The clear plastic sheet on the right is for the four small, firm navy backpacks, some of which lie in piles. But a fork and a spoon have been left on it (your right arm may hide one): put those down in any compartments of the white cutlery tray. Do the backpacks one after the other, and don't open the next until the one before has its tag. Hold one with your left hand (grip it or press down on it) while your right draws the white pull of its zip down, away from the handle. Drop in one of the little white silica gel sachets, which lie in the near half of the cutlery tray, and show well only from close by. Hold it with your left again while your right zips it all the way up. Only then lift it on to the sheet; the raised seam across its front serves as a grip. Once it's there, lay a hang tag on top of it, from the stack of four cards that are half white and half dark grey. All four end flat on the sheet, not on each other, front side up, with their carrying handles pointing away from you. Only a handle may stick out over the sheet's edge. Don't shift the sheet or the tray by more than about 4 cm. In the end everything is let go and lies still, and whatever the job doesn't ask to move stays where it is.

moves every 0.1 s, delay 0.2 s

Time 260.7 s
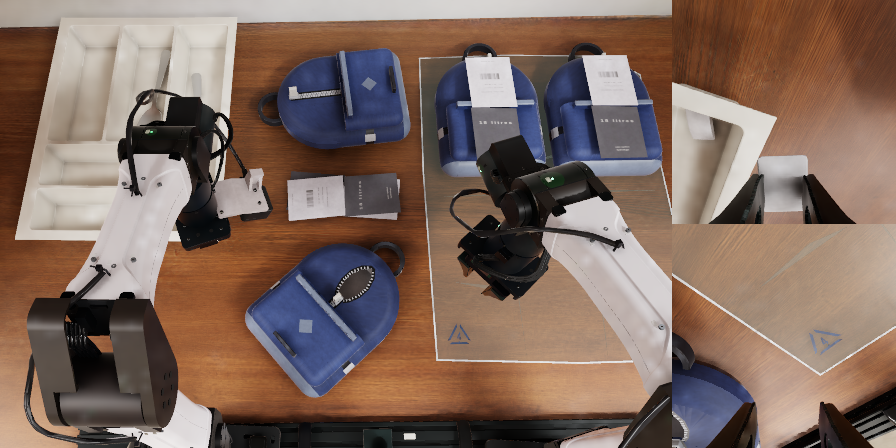C571 R549694294486598485568499427031 L451699315494600494536497407019

L538487492505489499490
L526486495505490499490
L527487495505489498490
L532487494505489498490
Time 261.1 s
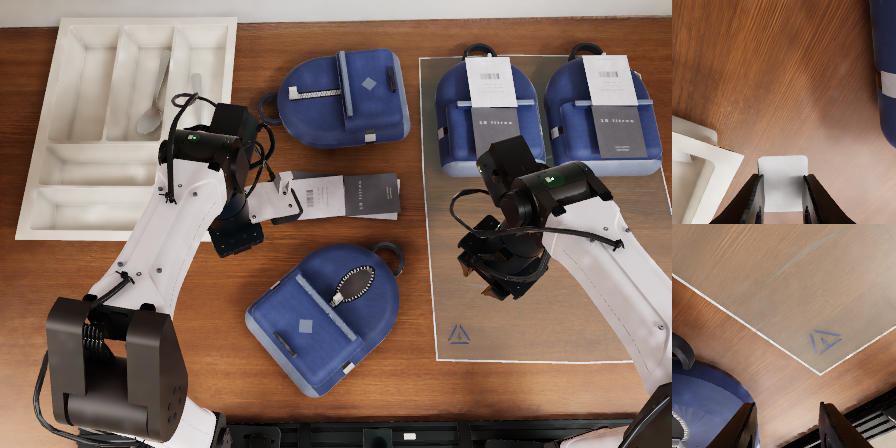C571 R549694294486598485568499427031 L461699312494600494542497409019

L540487492505489498490
L529487495505491497490
L528487496504489497490
L533487495504489497490
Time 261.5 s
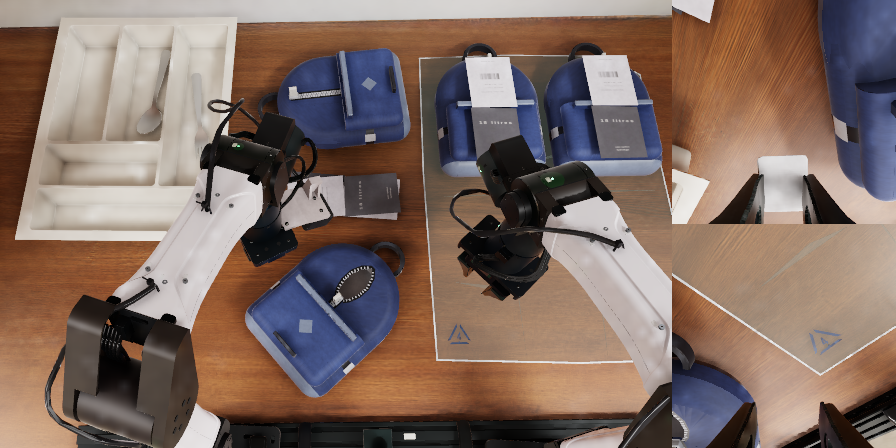C571 R549694294486598485568499427031 L472698309493600494547498412019

L542487494504489497490
L532487500504491496490
L532488502504489496490
L537488501504489496490
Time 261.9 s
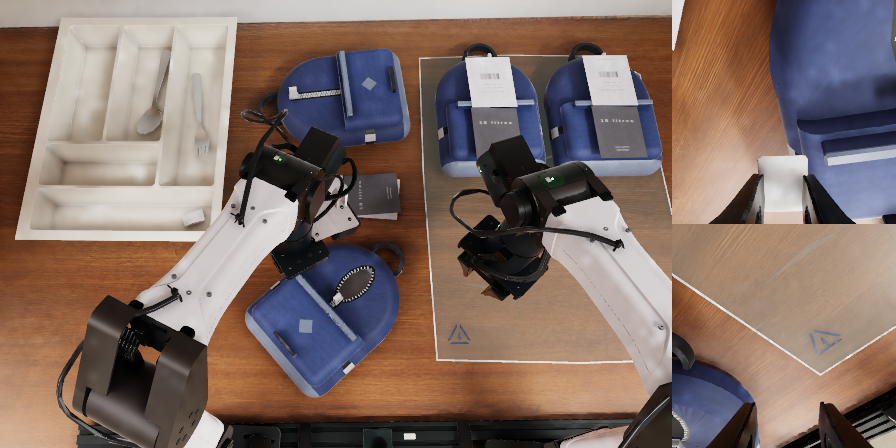C571 R549694294486598485568499427031 L482698305493600494553499415019

L546488499504489496490
L535488501504491495490
L534489501503490495504
L537490501503490495490
